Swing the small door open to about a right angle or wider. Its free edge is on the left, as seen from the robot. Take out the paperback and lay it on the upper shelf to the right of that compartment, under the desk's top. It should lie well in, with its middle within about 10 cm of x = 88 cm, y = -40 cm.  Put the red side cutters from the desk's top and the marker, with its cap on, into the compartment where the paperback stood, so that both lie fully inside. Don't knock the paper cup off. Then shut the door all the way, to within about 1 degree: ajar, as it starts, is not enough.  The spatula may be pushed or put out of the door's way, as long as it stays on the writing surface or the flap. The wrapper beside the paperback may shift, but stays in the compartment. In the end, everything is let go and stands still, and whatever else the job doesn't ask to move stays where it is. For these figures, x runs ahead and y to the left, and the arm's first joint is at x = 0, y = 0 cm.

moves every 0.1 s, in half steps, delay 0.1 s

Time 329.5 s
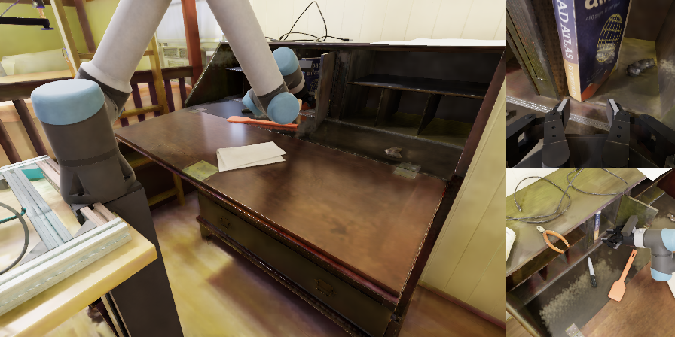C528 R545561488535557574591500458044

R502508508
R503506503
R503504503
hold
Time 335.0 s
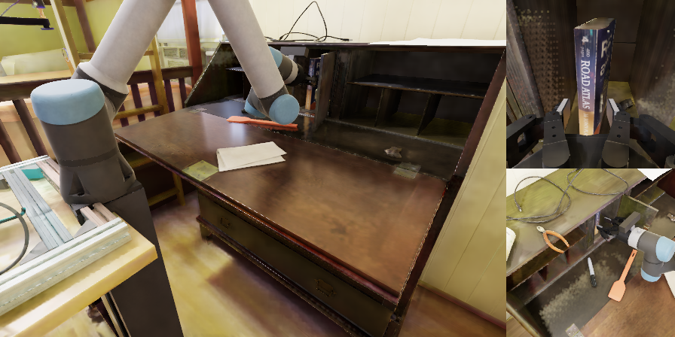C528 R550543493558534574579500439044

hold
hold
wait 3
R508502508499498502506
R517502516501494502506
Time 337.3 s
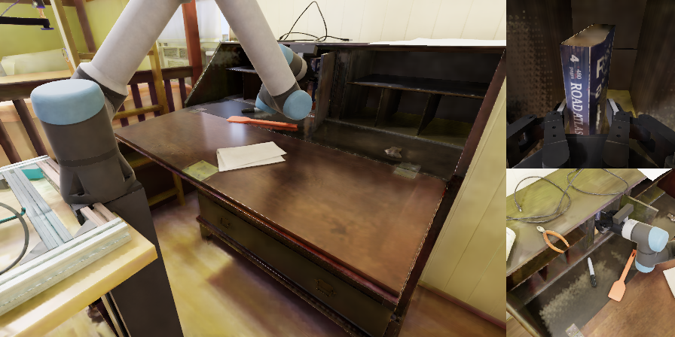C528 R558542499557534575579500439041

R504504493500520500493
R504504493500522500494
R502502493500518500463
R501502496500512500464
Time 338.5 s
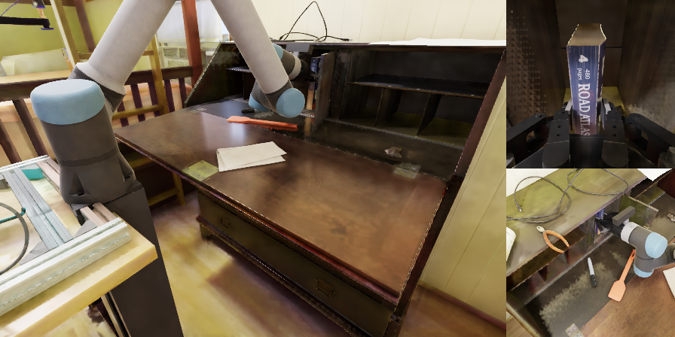C528 R557541496566535567571501430029

R493484490
R496488495
R499492496
R499492498
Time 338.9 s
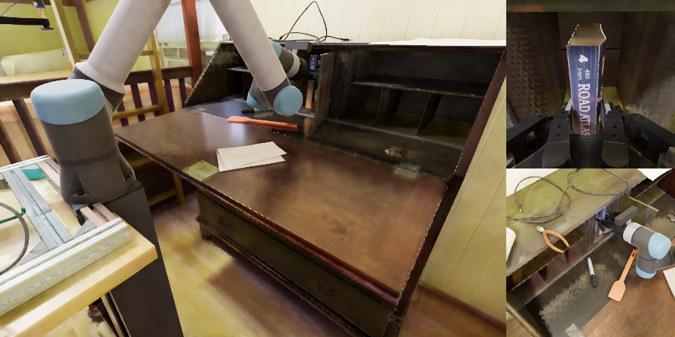C528 R556540495566535567571501430029

R501494498
R501494498
R500496500
R500498500
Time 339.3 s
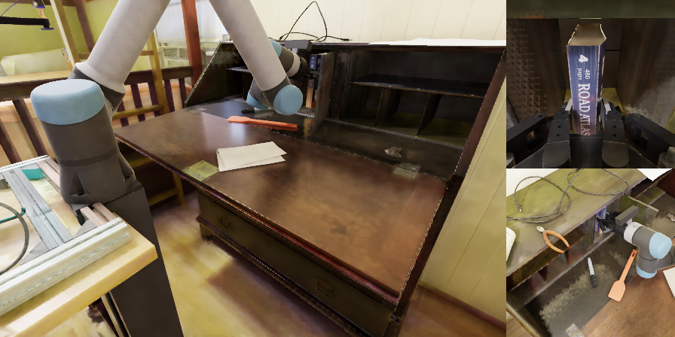C528 R556539494566534567572500430029

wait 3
R495502491498500499490
R483502463495500495490
R466500422487500491490
R439496378481500485490
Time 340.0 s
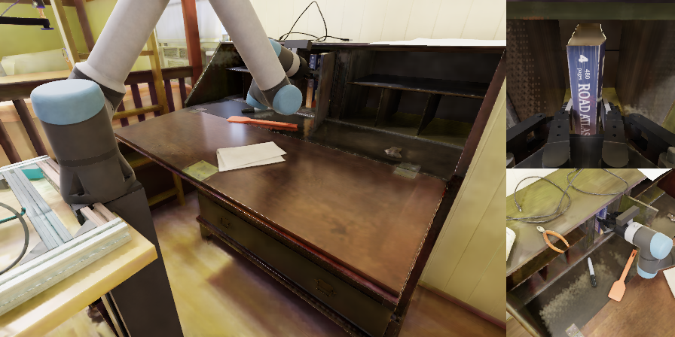C528 R555539492566535567572499430029

R409494339476498480490
R379490314470498475490
R351488303468498474490
R330488309465496472490
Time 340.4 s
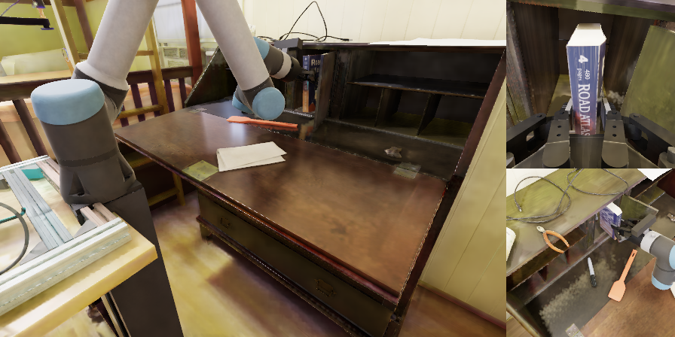C528 R544538472568536563571485432029

R320488324466496474490
R323488351468496476490
R340488383473498478490
R375490419479498485490
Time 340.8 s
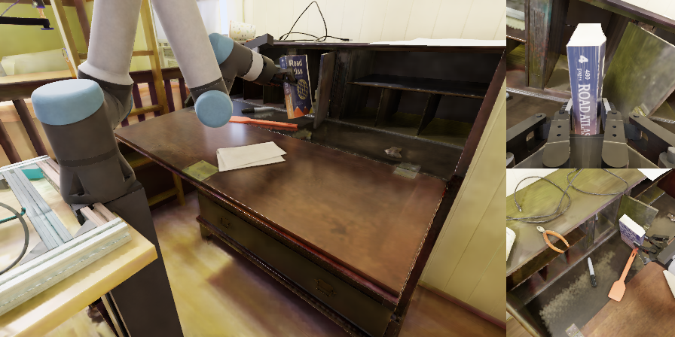C528 R523537451571537559570468436029

R417494451487500489490
R451496472492500494490
R475498486
R490500493
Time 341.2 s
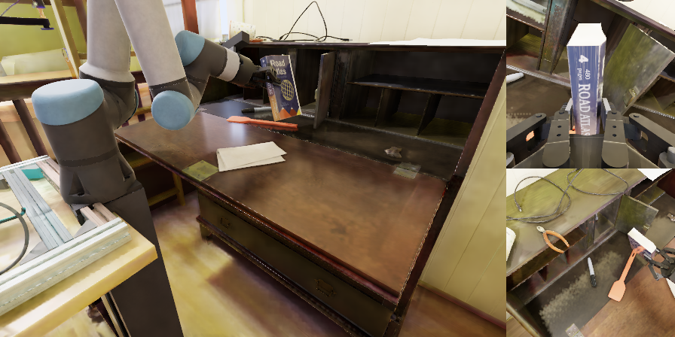C528 R513536445573537558569462438029

R495500497
hold
hold
R507496490498500499490
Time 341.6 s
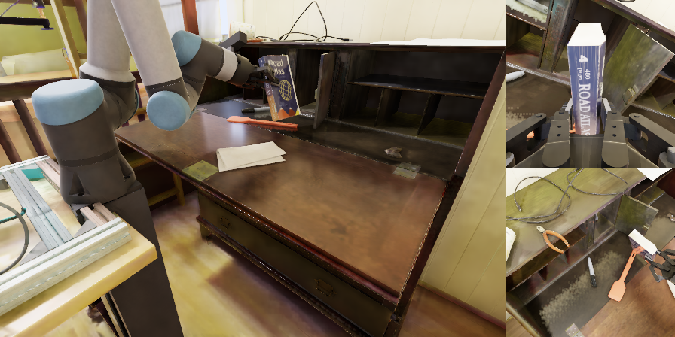C528 R512536445573537557568461438029

R526488461490502493490
R550476419480506487490
R572462374467510480490
R587448328455514473490
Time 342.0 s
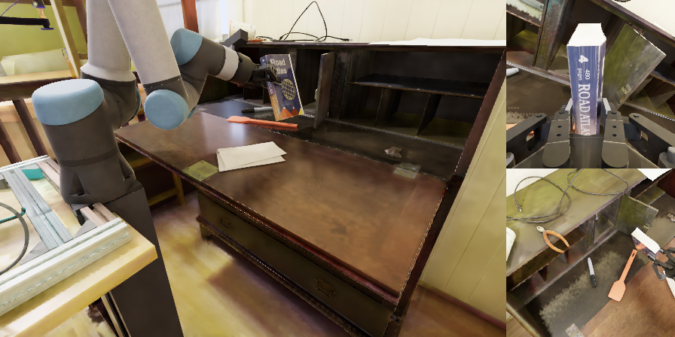C528 R516534439575537554566455439029

R590438296448516471490
R581434278444516470490
R567436280442516473490
R548442303448514477490
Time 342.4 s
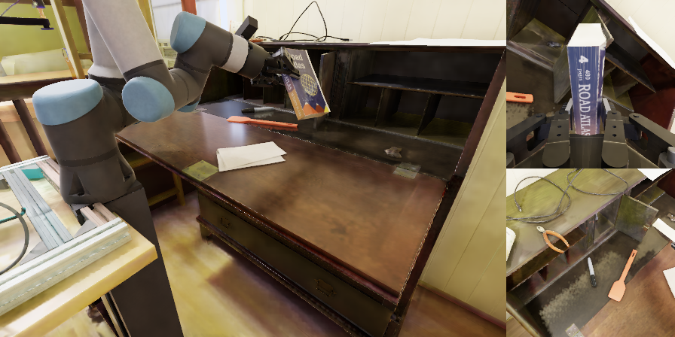C528 R527527415583538541555435447029

R532454348460512484490
R519470399474508491490
R510482441484504494490
R506490469493502498490
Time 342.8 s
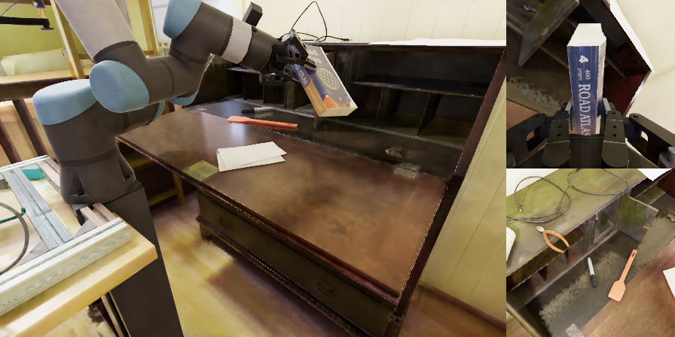C528 R530522398587538531549424456029

R504494484
R504496493
R503496497
R504498499
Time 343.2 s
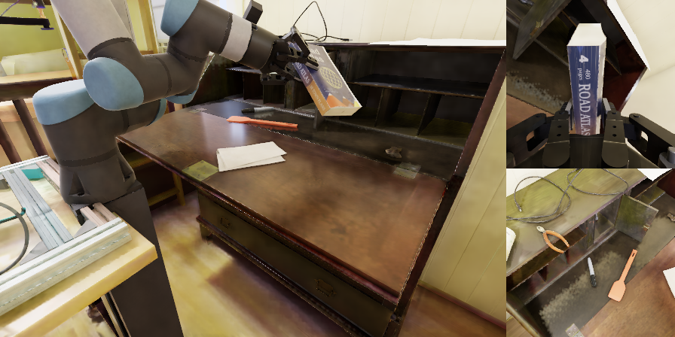C528 R530521396587538530548424457029

hold
hold
R510498499498500499490
R533492499493496496490
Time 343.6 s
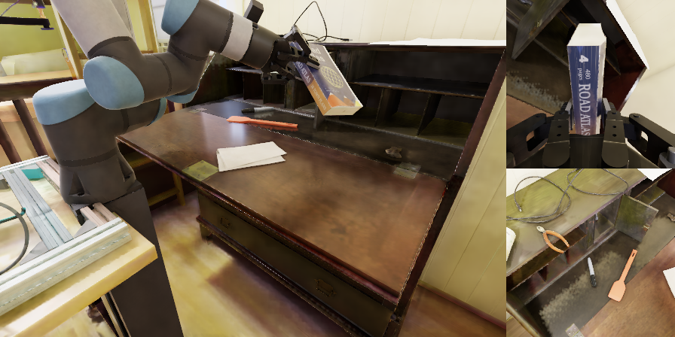C528 R531521396587538530548424457029

R569484501485490492490
R612476508477484486490
R655472519471480477490
R695476534463476471490
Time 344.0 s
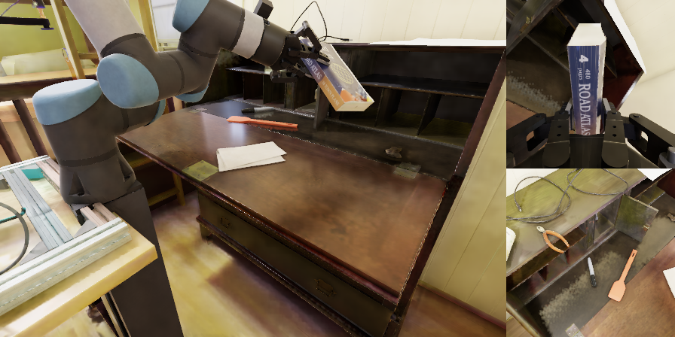C528 R540518396588536532547419464029

R724484557459472466490
R742498583456470462490
R690506575467476470490
R689520596466476468490
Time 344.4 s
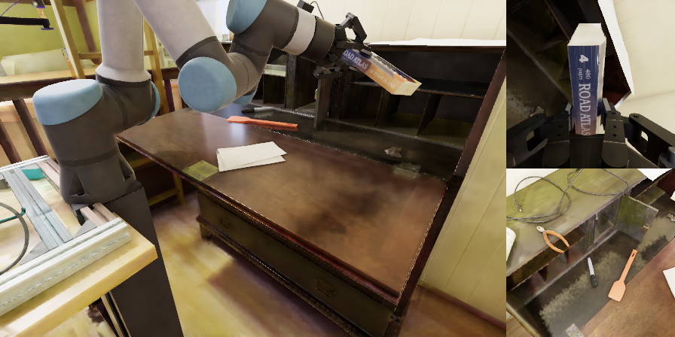C528 R567516402588530536537409484029

R682534615466476468490
R684546637465476464490
R674556652467476464490
R651562653471478464490
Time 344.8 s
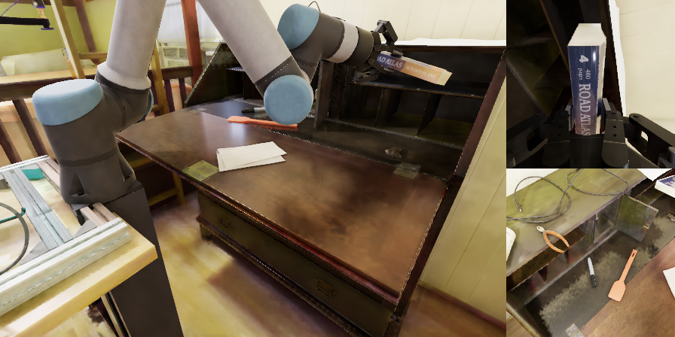C528 R589519415588523541525403500029

R620560639477482469490
R583550610483486478490
R552538573487492485490
R527526544493496491490
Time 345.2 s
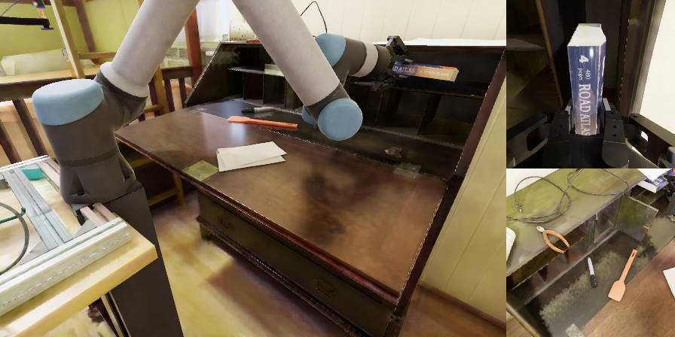C528 R602525429587517545514401510029

R513516523496498495490
R506512513
R500508508
R499508504
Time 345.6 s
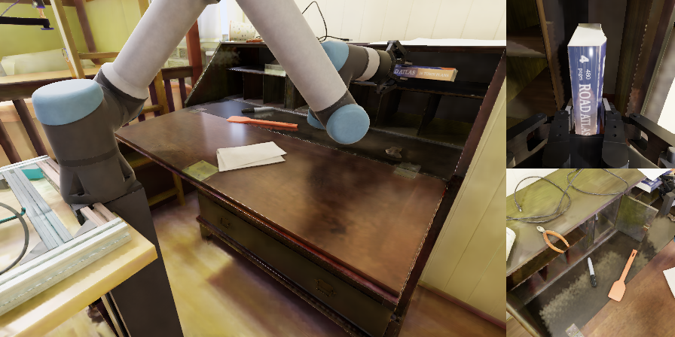C528 R605526433587515546511401512029

R499506504
R499506502
hold
hold
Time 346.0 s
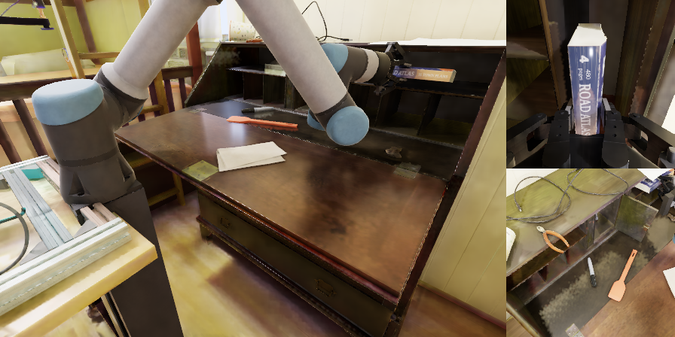C528 R605527434587515546511401512029

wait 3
R502508501
R505516505
R505520505
R506520507
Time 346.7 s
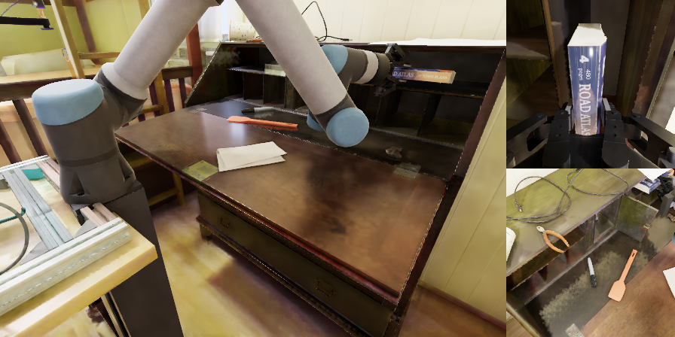C528 R605529434587515546511401512029

R504518505500500500515
R503514503500500500515
R502512501500500500534
R502510501500500500534
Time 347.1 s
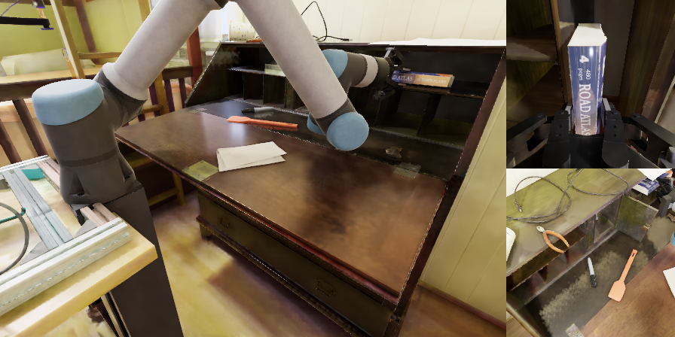C528 R605531434587515546511401512030

R502508499500500500532
R500506500500500500519
R495504489500500500508
R490504478
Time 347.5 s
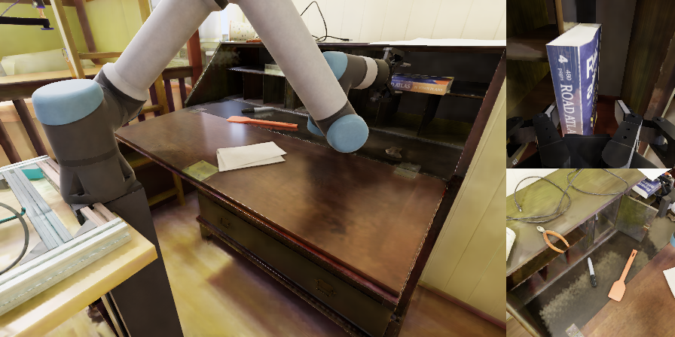C528 R605531434587515546511401512063

R485504469
R480502460
R479500456
R481498464
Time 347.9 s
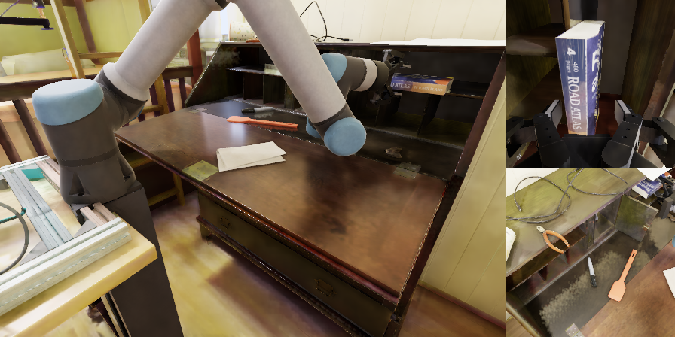C528 R604532431587515546511401512063

R485498463503486510482
R489498462505474517482
R491498469503466518460
R493498477500464516460
